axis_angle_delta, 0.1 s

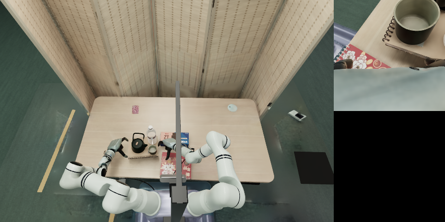R 354 65 89, -39 58 -71, 88 46 -10, 104, tips -17 62 144, -22 154 144, -29 68 88, -42 76 74, -56 79 64. L 378 315 84, 4 -59 -81, 100 9 -2, 105, tips -12 63 143, -2 158 145, 13 72 90, 29 80 81, 45 84 69. Camera -154 9 1348, 56 2 -83, 2 -100 -2

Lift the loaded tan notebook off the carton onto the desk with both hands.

right position: -2.7 5.8 0.5; rotation: 0.39 0.02 0.92 3.9
left position: -2.6 3.3 0.0; rotation: -0.79 -0.47 0.39 1.2
